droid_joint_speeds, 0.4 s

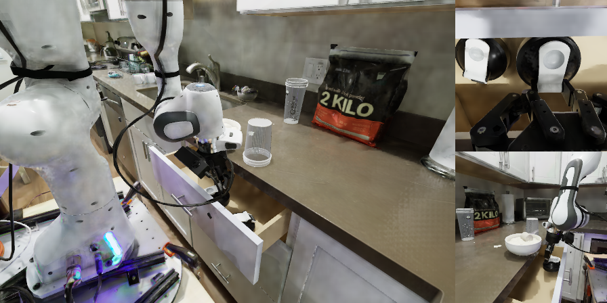R joints -26 8 29 -169 31 188 -26, 352 -27 -83, 17 -1 -98, 2 100 0, 40. Camera -10 -486 380, 56 66 -49, 76 -64 1

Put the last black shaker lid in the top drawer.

[0.00, 0.18, -0.02, 0.05, 0.02, 0.14, -0.05, 1.00]
